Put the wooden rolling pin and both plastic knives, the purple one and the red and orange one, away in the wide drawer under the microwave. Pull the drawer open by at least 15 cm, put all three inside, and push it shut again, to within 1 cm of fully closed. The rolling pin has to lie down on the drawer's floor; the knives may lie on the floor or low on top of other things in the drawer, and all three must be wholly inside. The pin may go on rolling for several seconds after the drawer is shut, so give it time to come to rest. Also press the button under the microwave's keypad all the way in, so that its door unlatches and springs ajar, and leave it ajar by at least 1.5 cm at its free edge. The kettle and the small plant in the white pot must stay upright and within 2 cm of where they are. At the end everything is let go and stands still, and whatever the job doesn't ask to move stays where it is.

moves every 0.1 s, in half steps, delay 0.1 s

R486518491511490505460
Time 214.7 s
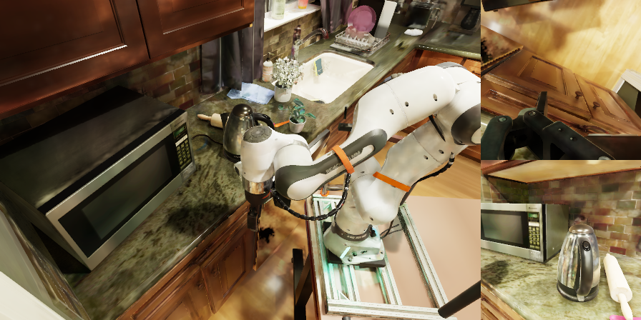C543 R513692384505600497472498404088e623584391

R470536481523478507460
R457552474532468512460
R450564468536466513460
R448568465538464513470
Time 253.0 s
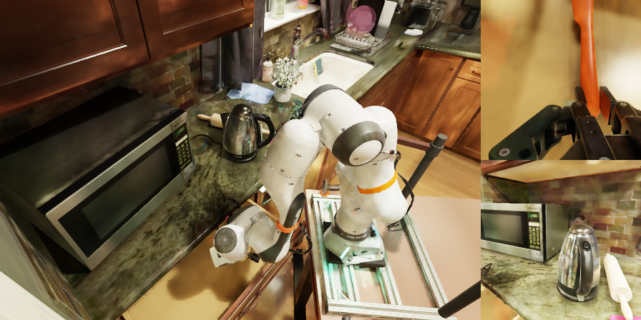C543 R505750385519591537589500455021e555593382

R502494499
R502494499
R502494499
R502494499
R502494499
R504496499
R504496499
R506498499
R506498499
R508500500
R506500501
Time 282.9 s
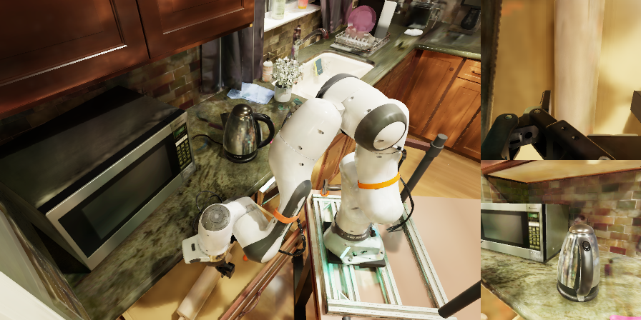C543 R477724361490599510586513451081e568586387

R587414578494494499460
R580430572494496499464
R557450554496496501474
R553454555496498501484
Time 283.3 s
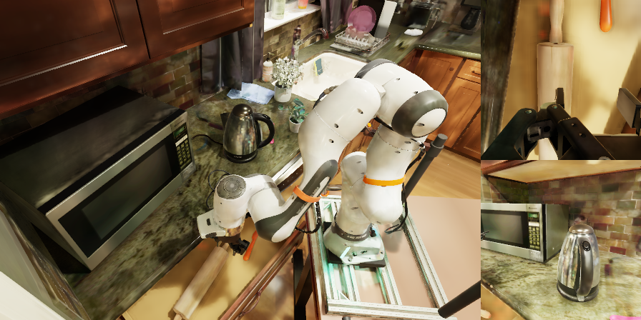C543 R489713372493599509588510453053e587581391

R552456557494498501494
R558454567494498501500
R545458554494498501500
R547456556493498503500
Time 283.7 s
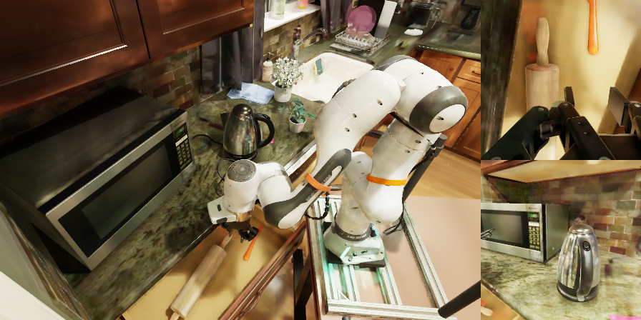C543 R497709380496600507588507453041e598580394

R548454558494498501500
R552450568492498500500
R541458555493498503500
R538456556493498503500e586518508
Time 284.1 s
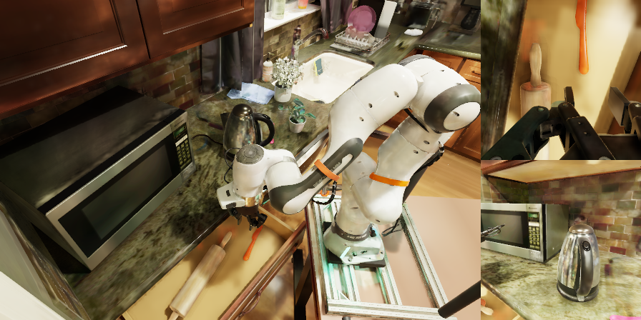C543 R504704389498600506588504453041e609581396

R540454559493500503500
R543452570491500502500
R532458557491500502500
R533458559493500504500
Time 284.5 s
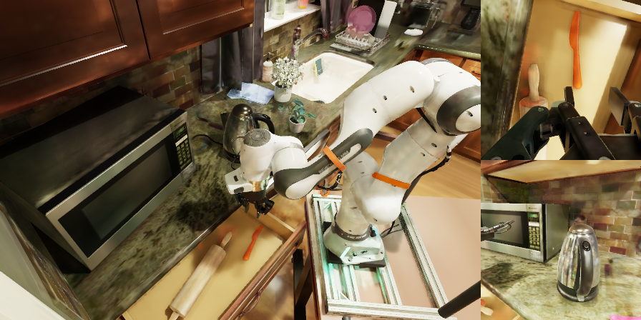C543 R510699398500600504588502453041e619583397

R537458562493500504500
R543456572495500503500
R533462561495498505500
R535462563497498505500
